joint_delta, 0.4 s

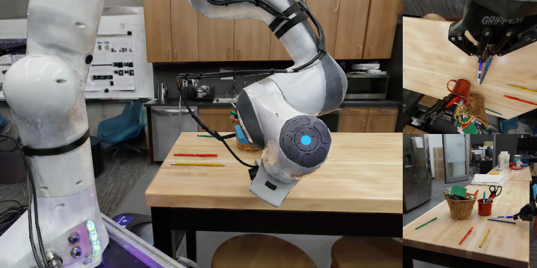R joints -28 17 -29 -141 85 111 11, 395 -272 28, 74 42 -52, -59 78 -22, 11. Camera -200 -502 306, 76 59 -26, 61 -79 -2

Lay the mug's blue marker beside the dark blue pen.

R501504500504498499507489
